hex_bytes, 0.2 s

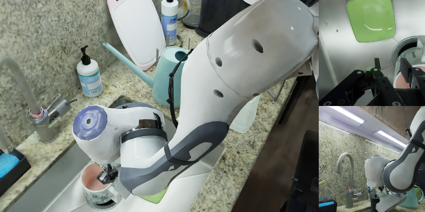R -101 745 424, 8 96 26, -64 25 -73, 36. Camera 871, 0 74 67, 100 0 0

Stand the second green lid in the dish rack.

8897EC8418AE84A666985
